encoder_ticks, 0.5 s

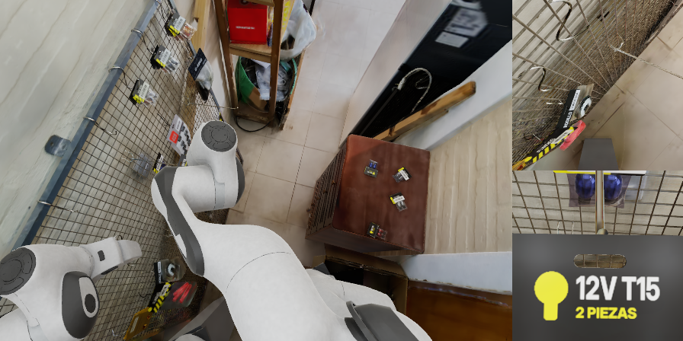R joints -37 -19 53 -142 45 140 -23, 474 -68 490, 23 29 -93, 78 -62 1, 40. L joints 1 -39 -1 -159 0 119 45, 321 233 501, -2 0 -100, 1 -100 0, 78. Camera 169 -118 1219, 29 -13 -95, -44 -90 -2
1628,1833,2654,435,2563,3645,1790,40,2060,1599,2040,235,2047,3401,2560,78

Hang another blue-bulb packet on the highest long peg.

1623,1866,2671,446,2542,3671,1810,37,2060,1599,2040,235,2047,3401,2560,78
